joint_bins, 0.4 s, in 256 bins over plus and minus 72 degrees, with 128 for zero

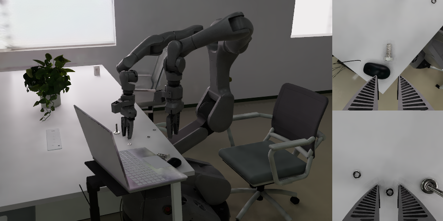R joints 3 -2 -116 -43 148 -60 -37, 557 -4 19, 7 3 -100, 34 -94 0, 44. L joints -57 58 155 -114 -80 62 -24, 414 343 152, 0 0 -100, -77 -64 0, 46. Camera 964 1745 817, -32 -88 -34, -94 34 0

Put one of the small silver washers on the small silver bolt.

128 127 128 126 128 129 128 46 128 128 128 128 128 128 128 99
